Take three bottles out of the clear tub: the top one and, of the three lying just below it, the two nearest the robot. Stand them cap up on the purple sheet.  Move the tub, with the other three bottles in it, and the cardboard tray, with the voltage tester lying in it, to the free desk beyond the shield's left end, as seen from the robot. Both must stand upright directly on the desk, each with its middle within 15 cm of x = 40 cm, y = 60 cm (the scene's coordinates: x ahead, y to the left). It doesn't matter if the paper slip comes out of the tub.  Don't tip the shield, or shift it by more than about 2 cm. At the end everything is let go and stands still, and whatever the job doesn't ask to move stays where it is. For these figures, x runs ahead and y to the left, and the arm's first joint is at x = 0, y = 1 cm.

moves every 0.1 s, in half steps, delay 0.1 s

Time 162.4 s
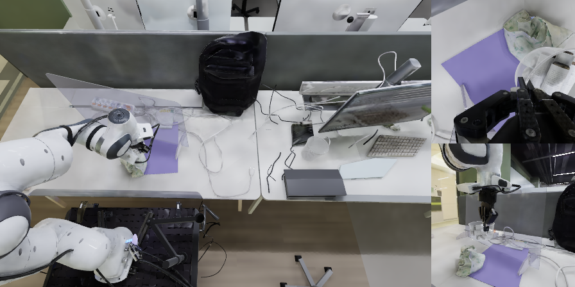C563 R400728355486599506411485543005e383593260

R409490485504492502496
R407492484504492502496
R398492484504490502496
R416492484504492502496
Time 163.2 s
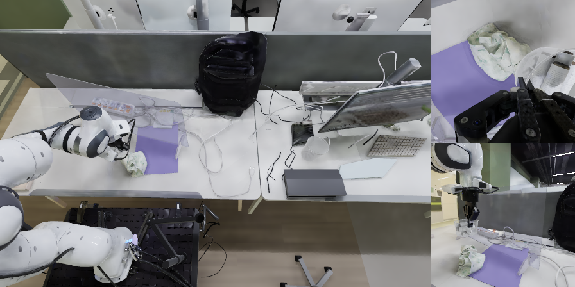C563 R376728356486599505407485534005e379593258

R415500482501492503496
R414500483502492501496
R404502485502490501496
R420502486501492503496
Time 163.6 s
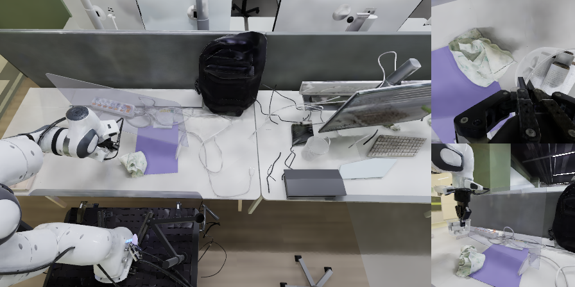C563 R364728355486599504405486529005e377593258

R415506486501492503496
R414508488501492503496
R403512489501492503496
R418510490500492504496
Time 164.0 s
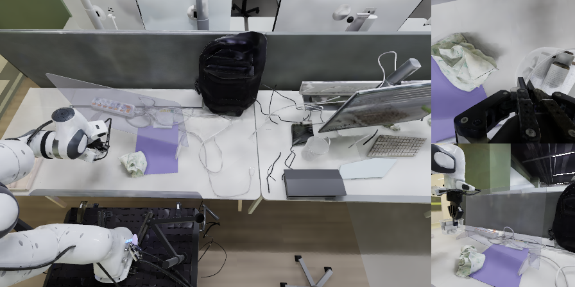C563 R352728354486599504404486524005e376593258

R413512490500492504496
R413512490500492504496
R403512489499492502496
R418510490499492502496
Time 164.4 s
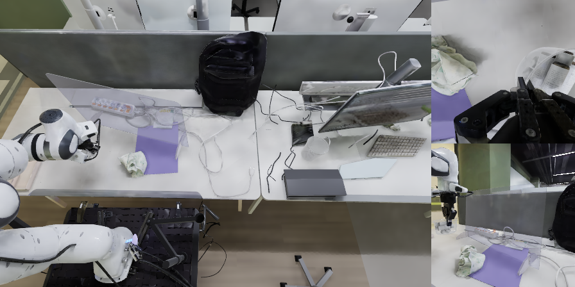C563 R340730353486599504403485520005e374594261

R416512489499492502496
R417512491499490502496
R409514490500490500496
R424512491500490500496
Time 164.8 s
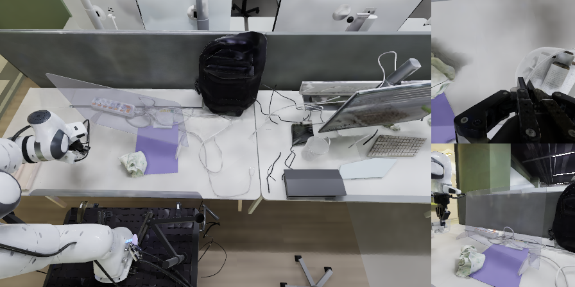C563 R327731352485599503402484516005e372594265

R420514491500490500496
R418514490500490500496
R407514489500490500496
R422512490500490500496
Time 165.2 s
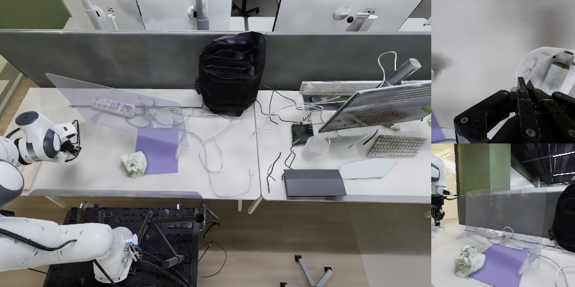C563 R316732352485599502402485511004e370596270

R418514490499490502496
R415514491499490502496
R406516490500488500496
R422514490498490499496
